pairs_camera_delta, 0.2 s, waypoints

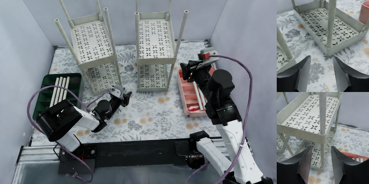R 201 -119 702, -32 -81 49, 95 -29 14, 34. L -64 -6 934, 52 -75 41, 86 45 -26, 42. Camera 929, -2 -49 -87

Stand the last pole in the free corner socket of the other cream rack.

R: position x=+2 y=-1 z=-13 rotation rx=+0.6 ry=-0.5 rz=+0.2 grip=+1 | L: position x=+8 y=-3 z=-16 rotation rx=+2.3 ry=+2.7 rz=+0.7 grip=-1
